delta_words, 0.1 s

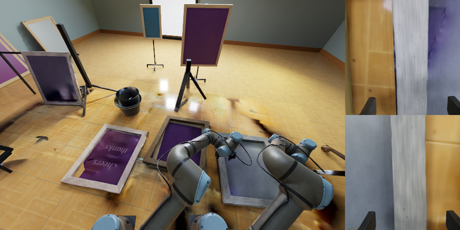R 891 1048 477, -1 100 -1, 99 0 -10, 87. L 433 1040 525, 0 100 0, 99 0 -13, 88. Camera 1145, 1 71 70, 100 -2 0

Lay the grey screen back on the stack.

R down 4 tipaway 0 close 7 L right 1 down 5 near 1 tipaway 0 close 6
